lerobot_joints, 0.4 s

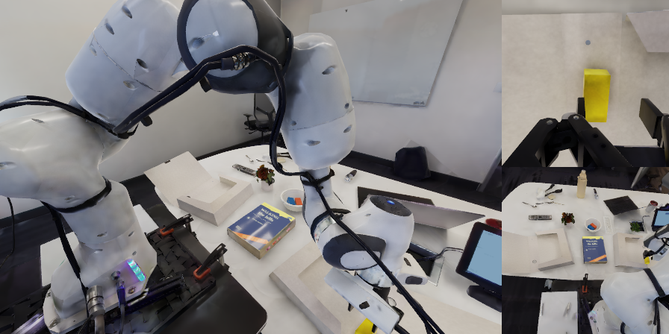R joints -47 51 -2 -111 -7 165 -33, 385 -451 64, -2 -7 -100, 18 98 -7, 58. Camera -16 -464 644, 63 64 -44, 70 -71 -2
{"j1.pos": -47.5, "j2.pos": 51.1, "j3.pos": -2.0, "j4.pos": -110.8, "j5.pos": -6.6, "j6.pos": 165.0, "j7.pos": -33.1, "grip.pos": 65}

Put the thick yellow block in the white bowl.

{"j1.pos": -47.9, "j2.pos": 53.2, "j3.pos": -2.0, "j4.pos": -108.2, "j5.pos": -6.4, "j6.pos": 165.0, "j7.pos": -33.3, "grip.pos": 65}
